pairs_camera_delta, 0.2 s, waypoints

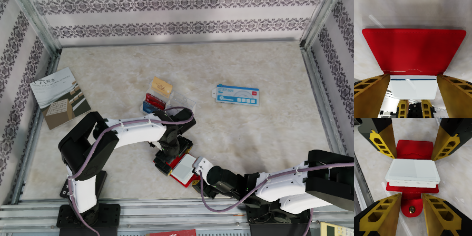R 77 207 943, -57 -2 82, 58 -72 38, 37. L 1 154 971, 21 60 77, 64 -68 36, 84. Camera 942, -4 -49 -87

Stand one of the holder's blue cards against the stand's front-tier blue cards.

R: rotation rx=+0.0 ry=+0.0 rz=+0.0 grip=-8 | L: position x=-9 y=-6 z=-1 rotation rx=-0.1 ry=-0.9 rz=-1.0 grip=-4
